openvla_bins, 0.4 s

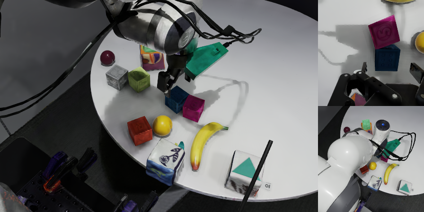R 57 -53 928, 0 64 77, -71 54 -45, 88. Camera 754, 0 -64 -77

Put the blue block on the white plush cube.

131 140 145 128 128 130 255
